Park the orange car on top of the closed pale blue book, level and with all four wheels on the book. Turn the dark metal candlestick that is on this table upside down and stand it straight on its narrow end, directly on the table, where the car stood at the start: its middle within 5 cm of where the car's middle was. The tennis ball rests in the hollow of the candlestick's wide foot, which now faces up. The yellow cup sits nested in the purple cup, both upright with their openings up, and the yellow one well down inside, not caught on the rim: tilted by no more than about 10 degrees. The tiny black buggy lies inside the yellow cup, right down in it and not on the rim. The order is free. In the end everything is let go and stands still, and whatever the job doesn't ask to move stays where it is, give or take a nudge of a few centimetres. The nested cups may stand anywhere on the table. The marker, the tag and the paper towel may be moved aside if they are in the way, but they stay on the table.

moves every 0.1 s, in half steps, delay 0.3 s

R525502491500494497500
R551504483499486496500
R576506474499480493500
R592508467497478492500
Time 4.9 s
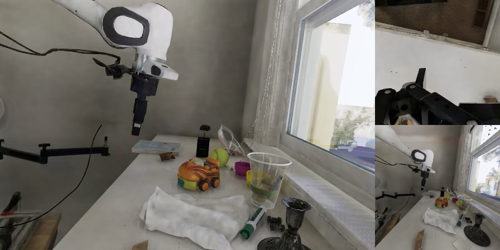C508 R463534419484599507479490597088e369438366

R599510465497478492500
R602510465497476492500
R600508467497476492500
R600508467497476492500
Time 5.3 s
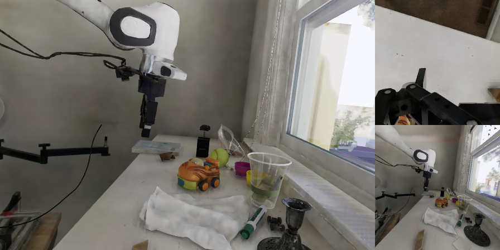C508 R473535416488599505470491595088e374437367

R599506465494474492500
R599506465494474492500
R599508465496474490500
R600508467497476492500
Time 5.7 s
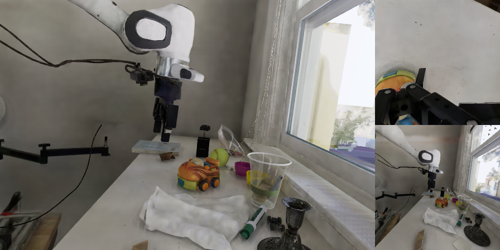C508 R484536412491600504461493592088e382437369

R575506473497482494500
R571504474497482494500
R566504476496482493500
R563502476496484493500
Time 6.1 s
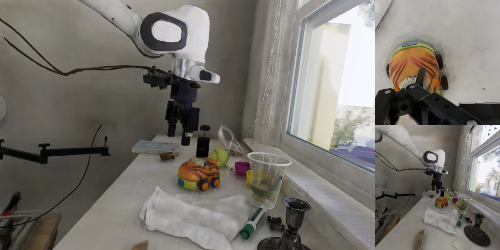C508 R498537408495600503450495587088e391437371

R549502478496488496500
R545502480496488496500
R541502481496490496500
R539502483497490494500
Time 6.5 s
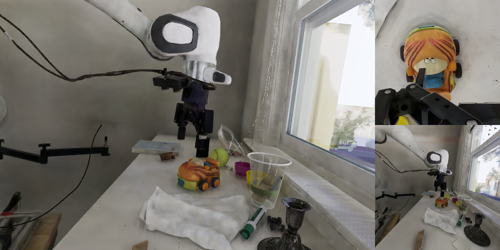C508 R504538406497600502445497583088e396438372

R537502483497490494500
R535502481497490494500
R532500481496492496500
R532500481496492496500
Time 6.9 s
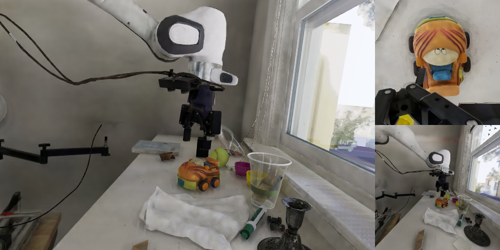C508 R508538405498600501442498581088e399438373

R531500483497492497500
R525500486497494497500
R520502486497496497500
R515500487
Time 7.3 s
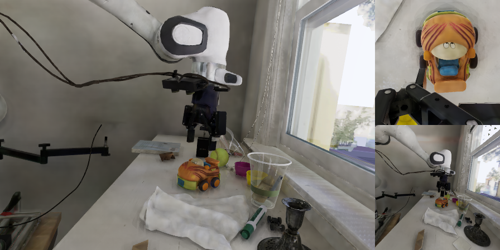C508 R512538404499600501439499580088e401439373

R514500489
R514500489
R513500490
R510500490
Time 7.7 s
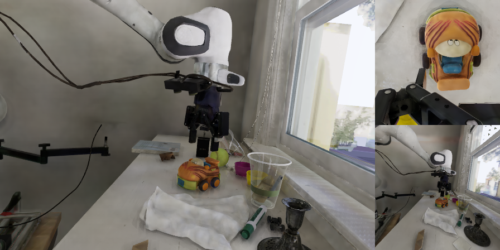C508 R513538403499600501439499579088e402439374

R507500493
R504500496
hold
hold
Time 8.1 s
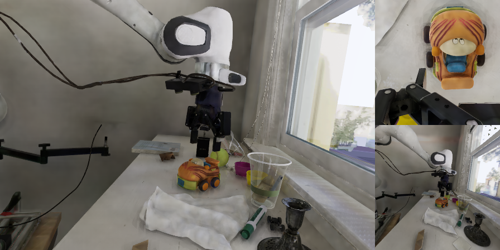C508 R514538402500600500438500579088e402439374

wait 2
R499528504
R499556507
R496584507
R492598506
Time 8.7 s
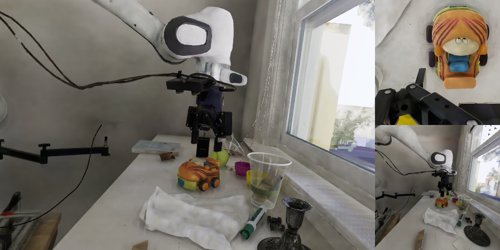C508 R515539402501600500438501579088e403439374

R489576506
R487544504
R489516506
R489500506
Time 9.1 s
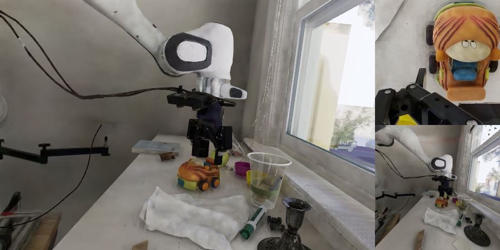C508 R516549402501600500438501579088e406440375

R489496506
R487496504
R487496504
R487496504501498499460
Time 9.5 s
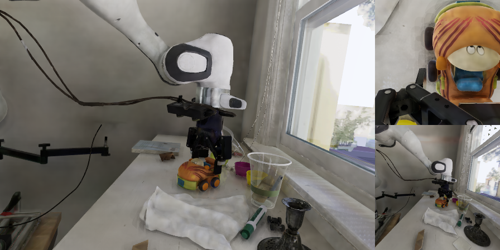C508 R516553402500600499438501578088e409441376

R487496504501498499460
R489496503500498500460
R490498501500500500460
R494498500500500500460
R500498500500500500460
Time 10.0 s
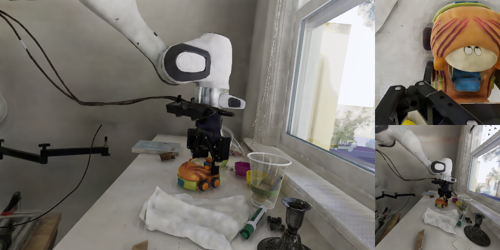C508 R515553403501600499438501578070e408441375

R503498500500500500460
hold
R504498501
hold
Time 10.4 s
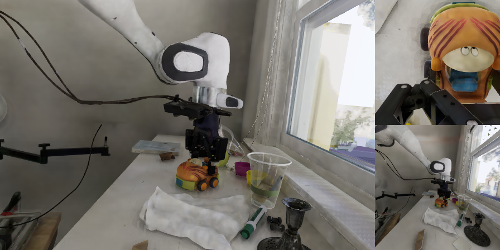C508 R514553403501600500437501578066e407440375

R504498501
R504488501
R503478500
R501460504
R499446507
R490438521
R482438533
R483456528
R486474520
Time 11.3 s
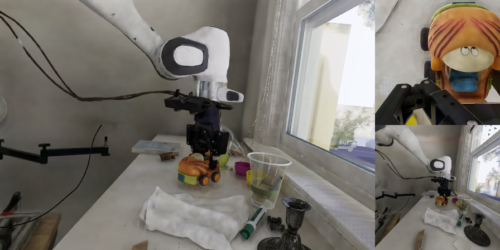C508 R514547404502600500437501578066e405440375

R490490507499506504490
R494498500499506504490
R496500499499506504490
R496500499499506504490
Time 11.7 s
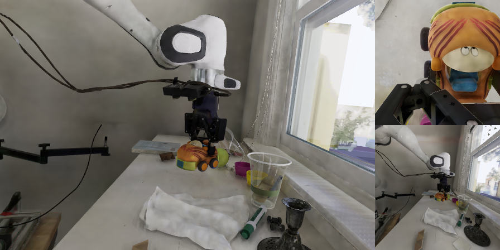C508 R513541407503600500435502576066e402439374

R499500499499504504490
hold
hold
R504502501
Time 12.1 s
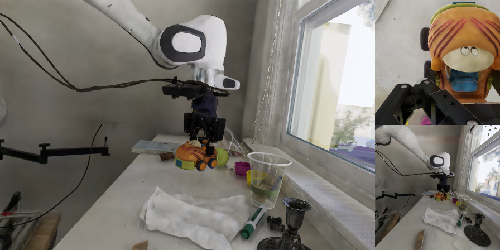C508 R512542407502600500437501577066e402439374

R504504501
R504504501
R503504500
hold
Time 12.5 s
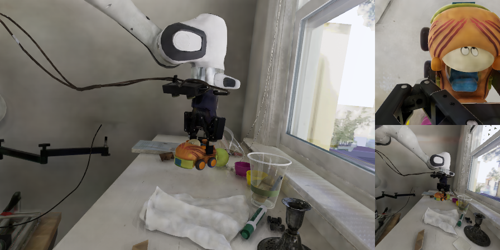C508 R512541407501600500437501578066e402439374

hold
hold
hold
hold
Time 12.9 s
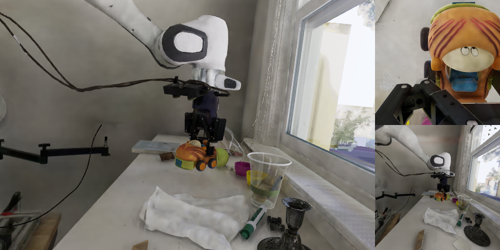C508 R512542407501600500437501578066e403439375

R489486523
R479474544
R468474567
R460476581
R454484584
R451490584
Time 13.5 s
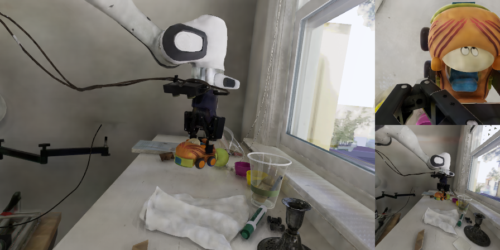C508 R511540412500600500437500578066e402439375

R452494580
R452496577
R452498577
R454500578
